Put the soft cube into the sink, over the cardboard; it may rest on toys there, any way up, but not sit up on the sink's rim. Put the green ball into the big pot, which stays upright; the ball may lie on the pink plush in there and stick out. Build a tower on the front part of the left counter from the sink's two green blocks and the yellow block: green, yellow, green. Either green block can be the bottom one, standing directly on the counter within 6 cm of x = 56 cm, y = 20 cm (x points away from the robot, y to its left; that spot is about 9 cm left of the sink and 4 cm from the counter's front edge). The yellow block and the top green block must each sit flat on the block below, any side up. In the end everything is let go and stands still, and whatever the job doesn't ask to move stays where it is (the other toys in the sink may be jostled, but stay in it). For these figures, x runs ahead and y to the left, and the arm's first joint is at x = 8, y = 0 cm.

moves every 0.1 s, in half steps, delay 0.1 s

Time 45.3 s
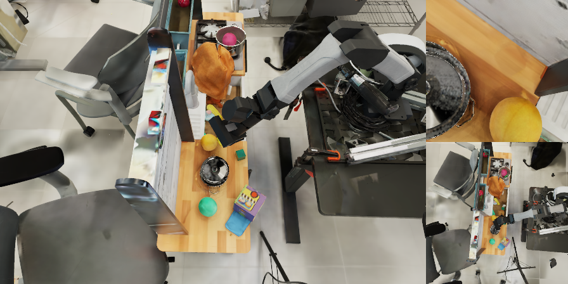C563 R517716364443581491452475584028

R534414470486522541490
R538418470483524543490
R534426470484524541490
R530434468482524539490
R500432468482520539490
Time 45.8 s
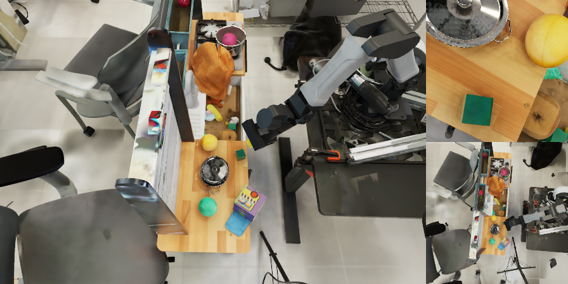C563 R543719364443582497459475588028

R478428469482518541490
R446420467481514543490
R432416466484510541490
R426416466484508539490
R430418466484506537490
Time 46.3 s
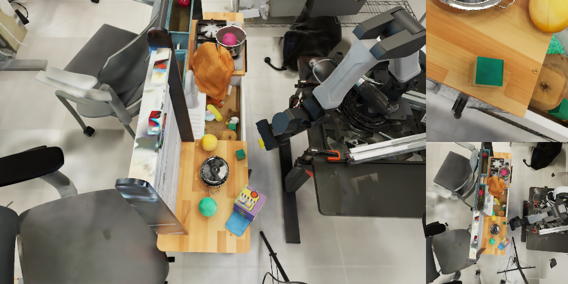C563 R548720364441581500465475590028

R432420466486504535490
R434422466486504533490
R440430468486504531490
R451448477491502523490
R469472486493502516490
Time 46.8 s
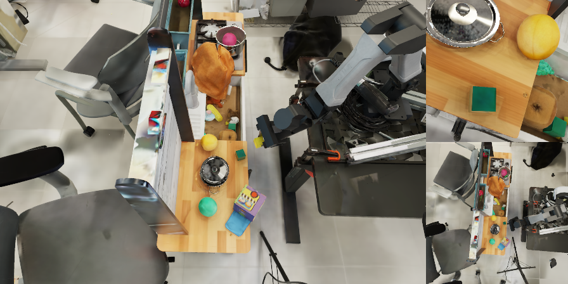C563 R542712360432573497470475592028

R482488493498500508490
R488494495
R494498498
R496500498
hold
